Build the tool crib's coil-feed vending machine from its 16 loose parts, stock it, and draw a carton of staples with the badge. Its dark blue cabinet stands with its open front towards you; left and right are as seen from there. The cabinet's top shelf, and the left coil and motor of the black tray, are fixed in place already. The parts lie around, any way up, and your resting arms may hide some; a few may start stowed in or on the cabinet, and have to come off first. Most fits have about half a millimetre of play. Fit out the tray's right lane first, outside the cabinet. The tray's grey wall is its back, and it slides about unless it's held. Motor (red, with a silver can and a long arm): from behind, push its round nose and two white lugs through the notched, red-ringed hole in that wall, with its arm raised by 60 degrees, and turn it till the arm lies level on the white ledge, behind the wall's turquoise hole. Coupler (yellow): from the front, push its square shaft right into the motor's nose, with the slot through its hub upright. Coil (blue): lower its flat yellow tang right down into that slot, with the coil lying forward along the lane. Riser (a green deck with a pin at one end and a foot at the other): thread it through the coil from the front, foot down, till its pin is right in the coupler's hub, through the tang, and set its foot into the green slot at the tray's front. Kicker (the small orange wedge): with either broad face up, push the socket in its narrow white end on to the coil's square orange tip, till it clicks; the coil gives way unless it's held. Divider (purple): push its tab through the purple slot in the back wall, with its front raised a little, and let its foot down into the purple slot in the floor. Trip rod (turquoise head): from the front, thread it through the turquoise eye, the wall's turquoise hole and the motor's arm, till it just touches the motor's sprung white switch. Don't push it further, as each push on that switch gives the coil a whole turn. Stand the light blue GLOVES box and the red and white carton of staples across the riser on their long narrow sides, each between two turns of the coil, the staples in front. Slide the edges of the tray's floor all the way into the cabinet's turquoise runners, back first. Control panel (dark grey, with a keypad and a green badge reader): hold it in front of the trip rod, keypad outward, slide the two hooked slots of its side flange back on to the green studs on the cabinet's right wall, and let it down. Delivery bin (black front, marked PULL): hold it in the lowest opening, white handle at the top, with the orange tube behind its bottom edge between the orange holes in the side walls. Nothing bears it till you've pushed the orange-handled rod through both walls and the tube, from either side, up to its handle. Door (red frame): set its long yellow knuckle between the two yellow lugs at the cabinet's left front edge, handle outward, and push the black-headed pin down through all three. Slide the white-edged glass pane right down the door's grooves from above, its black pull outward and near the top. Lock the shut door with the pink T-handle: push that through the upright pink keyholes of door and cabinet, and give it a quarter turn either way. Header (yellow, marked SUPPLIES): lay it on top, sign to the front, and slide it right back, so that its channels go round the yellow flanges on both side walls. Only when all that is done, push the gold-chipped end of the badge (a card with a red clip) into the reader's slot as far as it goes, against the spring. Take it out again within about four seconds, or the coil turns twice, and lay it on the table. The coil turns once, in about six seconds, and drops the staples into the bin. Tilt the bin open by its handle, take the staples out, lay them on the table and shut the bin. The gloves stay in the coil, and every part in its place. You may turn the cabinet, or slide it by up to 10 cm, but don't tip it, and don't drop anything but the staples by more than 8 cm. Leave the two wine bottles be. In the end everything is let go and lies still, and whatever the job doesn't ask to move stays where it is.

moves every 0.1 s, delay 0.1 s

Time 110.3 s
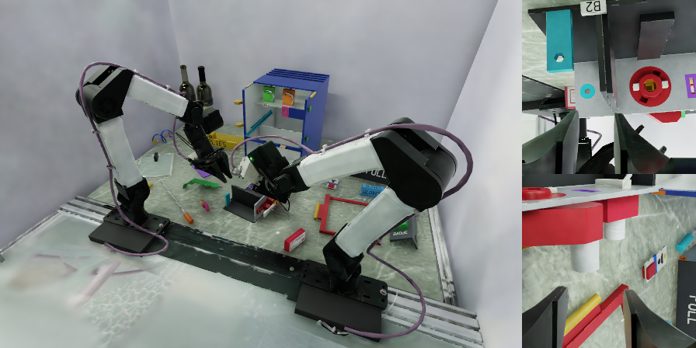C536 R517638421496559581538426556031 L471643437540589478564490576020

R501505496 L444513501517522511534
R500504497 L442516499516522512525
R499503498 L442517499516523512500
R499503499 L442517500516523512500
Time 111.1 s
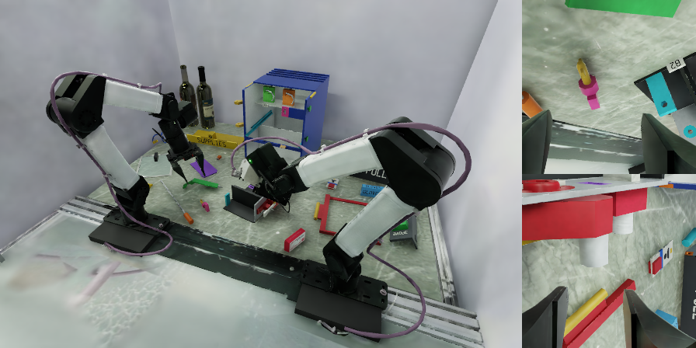C536 R518640420498560580539427556031 L445644441526597499589477540054

L445515501516523513500
L445515502516523513500
L446515502515523512500
L446515502515524512500
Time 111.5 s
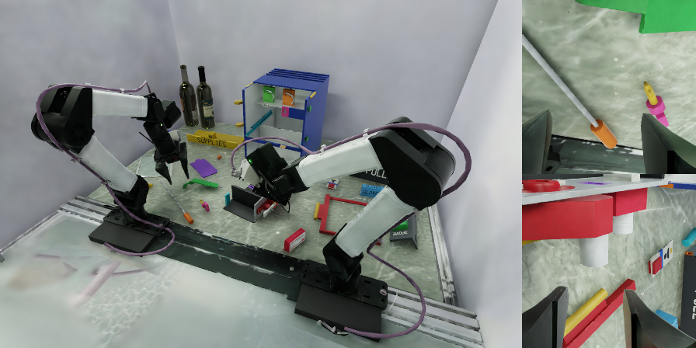C536 R518640420498560580539427556031 L431645442521597512596477518054

L448514503515524512500
L450513504516525512500
L451513506516525511500
L465511506512520509500
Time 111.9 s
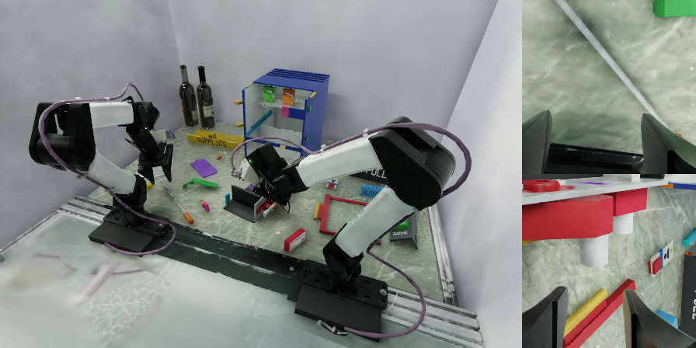C536 R518640420498560580539427556031 L417647442516596525599484497054

L470511506511520507500
L475511506510520506500
L474511506510518505500
L482509506508514504500
